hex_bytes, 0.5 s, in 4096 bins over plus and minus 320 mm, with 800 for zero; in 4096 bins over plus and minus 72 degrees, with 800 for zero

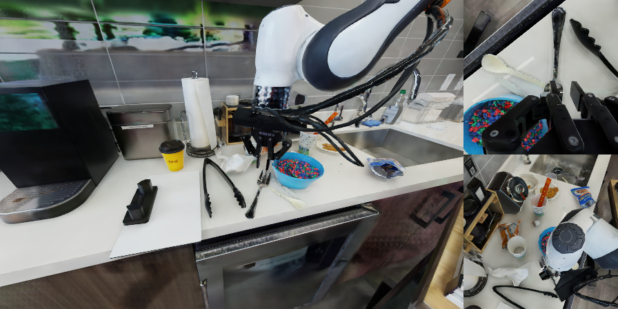R 93 255 392, 0 100 -1, -92 0 39, 25. Camera 370, 0 49 87, 100 0 0

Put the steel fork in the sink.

82680390E7FE800808BA1
